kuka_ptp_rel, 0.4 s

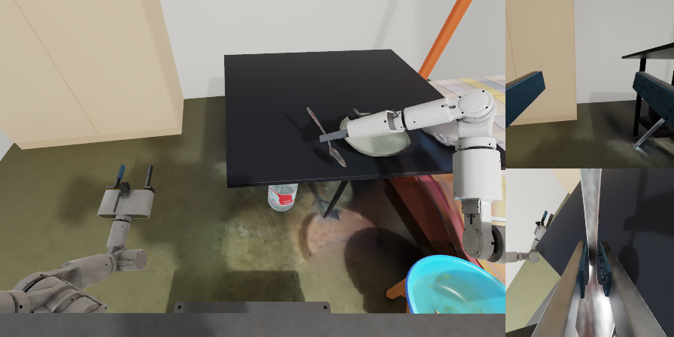R joints -49 74 95 -79 61 96 -19, 590 -213 820, 35 72 -59, 58 -67 -47, 12. L joints -111 -93 114 -12 -26 -71 9, 645 425 623, 97 0 23, 0 -100 0, 94. Torso joints 18. Base. Camera 62 -1 1282, 66 0 -75, 0 -100 0

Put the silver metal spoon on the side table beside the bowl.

R: PTP_REL {A1 19.79, A2 8.03, A3 -21.05, A4 19.92, A5 -20.56, A6 -4.31, A7 5.24}
R: GRIP(0.0)
SET_base({forward 0.0, left 0.0, turn_left 0.19})
